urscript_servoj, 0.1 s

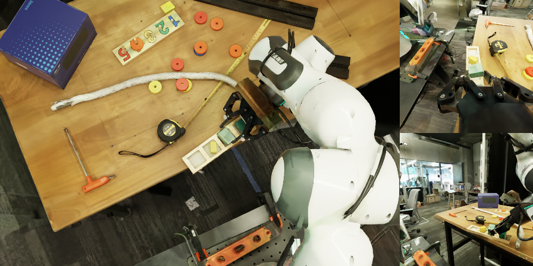R joints -36 24 9 -126 34 111 26, 416 -62 34, -18 74 -65, 97 24 0, 46. Camera 178 119 1277, 21 -9 -97, -39 -92 0
servoj([-0.6246, 0.4166, 0.1538, -2.2078, 0.5911, 1.9441, 0.4481])
rq_move(111)

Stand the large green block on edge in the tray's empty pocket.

servoj([-0.6230, 0.4188, 0.1505, -2.2076, 0.5901, 1.9371, 0.4498])
rq_move(71)
